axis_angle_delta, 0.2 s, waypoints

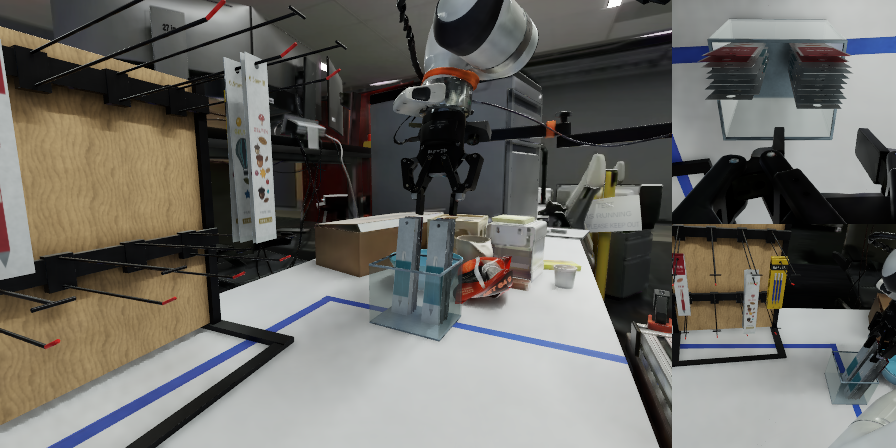R 367 -194 207, 1 21 -98, -100 6 1, 53. Camera 191 398 267, 54 -83 -13, -84 -54 -2

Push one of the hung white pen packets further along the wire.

position: 0.0 -0.2 -1.2; rotation: -0.97 -0.11 0.23 0.4; gripper: 5.3
